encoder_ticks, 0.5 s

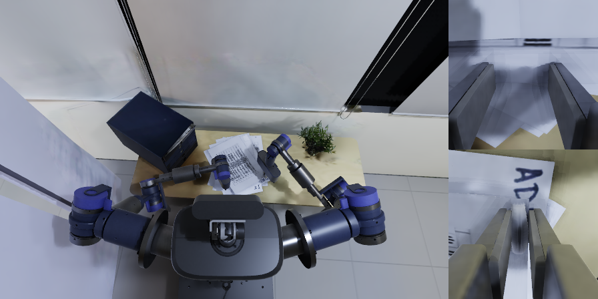R joints 122 -75 -115 -93 28 115 104, 370 -221 68, 2 -3 -100, -87 -49 0, 10. L joints 50 97 -27 -73 -33 95 -15, 349 27 21, 0 0 -100, -90 -44 0, 34. Camera -157 3 1420, 45 0 -89, 0 -100 -1
3438,1196,738,984,2365,3361,3233,10,2622,3155,1746,1223,1678,3132,1874,34

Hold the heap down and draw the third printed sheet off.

3446,1191,734,978,2355,3377,3243,0,2611,3145,1765,1219,1657,3123,1861,33
